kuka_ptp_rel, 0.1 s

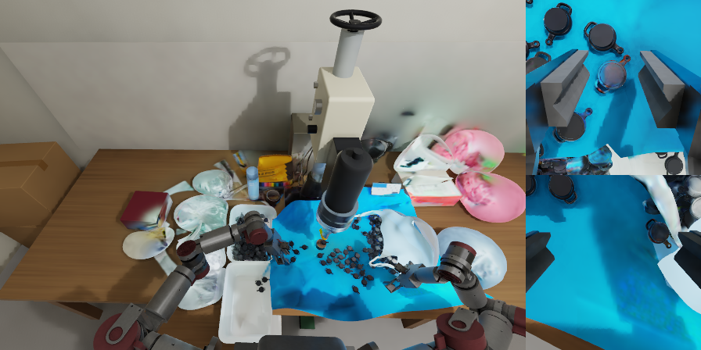R joints 136 -28 -87 -121 84 129 12, 321 -460 159, 30 3 -95, 61 -77 17, 82. L joints 8 95 -21 -53 -83 76 25, 405 -21 127, -4 -42 -91, -100 10 0, 36. Camera -53 62 1222, 66 3 -75, 3 -100 -1

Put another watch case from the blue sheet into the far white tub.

L: PTP_REL {A1 0.79, A2 -0.03, A3 0.27, A4 0.26, A5 0.31, A6 -0.64, A7 0.54}
L: GRIP(36.3)
